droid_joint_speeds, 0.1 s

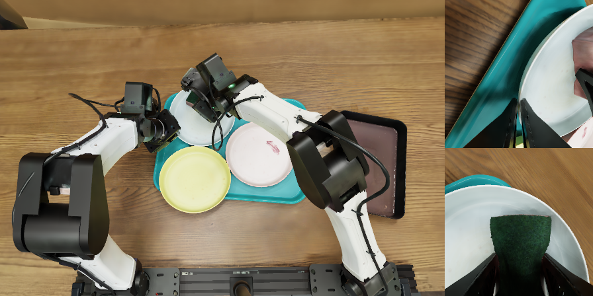R joints 35 136 103 -28 -6 -18, 463 91 33, 36 37 -86, 81 -59 8, 46. L joints -3 107 57 -20 17 -40, 378 174 27, 30 -32 -90, 48 -77 43, 2. Camera 67 37 788, 33 1 -95, -2 -100 -2

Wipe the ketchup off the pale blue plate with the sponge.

[0.07, -0.21, -0.42, 0.19, 0.03, 0.05, 0.55, 0.00, 0.00, 0.00, 0.00, 0.00, 0.00, 1.00]
